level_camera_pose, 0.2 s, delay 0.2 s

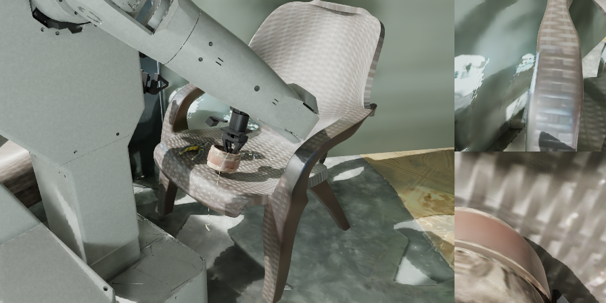R 7 712 1175, -24 94 -23, 45 32 84, 20. L -240 536 1371, 61 33 72, 76 0 -65, 89. Camera 808, 0 51 86, 100 0 0
R502678544476594477545532584020 L440634593561533572576500435089

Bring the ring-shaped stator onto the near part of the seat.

R501682542476594477544532584000
